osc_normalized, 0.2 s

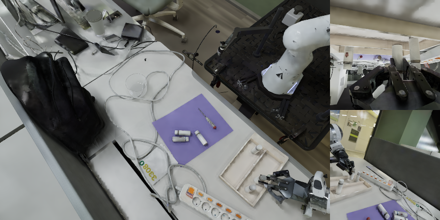R 448 244 73, 31 -79 -53, 94 35 2, 22. Camera 835 95 983, -29 -35 -89, -75 66 -1

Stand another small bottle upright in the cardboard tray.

[-0.002, -0.001, -0.041, -0.005, 0.001, 0.000, 1.00]
